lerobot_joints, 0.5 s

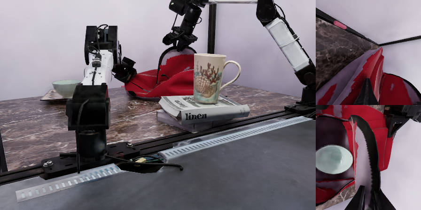R joints 36 126 129 -66 10 -76, 460 -136 191, 47 11 -88, 84 26 48, 17. L joints -27 159 138 -5 32 -57, 597 -1 83, 44 -82 -37, -12 -46 88, 0. Camera -552 563 269, 83 -49 -25, -51 -86 -1
{"right_j1.pos": 36.1, "right_j2.pos": 125.8, "right_j3.pos": 129.3, "right_j4.pos": -65.6, "right_j5.pos": 9.8, "right_j6.pos": -76.4, "right_grip.pos": 18, "left_j1.pos": -27.2, "left_j2.pos": 159.2, "left_j3.pos": 138.2, "left_j4.pos": -4.6, "left_j5.pos": 31.8, "left_j6.pos": -56.8, "left_grip.pos": 0}

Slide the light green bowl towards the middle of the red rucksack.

{"right_j1.pos": 36.3, "right_j2.pos": 124.3, "right_j3.pos": 132.2, "right_j4.pos": -66.5, "right_j5.pos": 9.7, "right_j6.pos": -75.8, "right_grip.pos": 16, "left_j1.pos": -27.5, "left_j2.pos": 159.6, "left_j3.pos": 138.5, "left_j4.pos": -5.4, "left_j5.pos": 31.1, "left_j6.pos": -56.7, "left_grip.pos": 0}
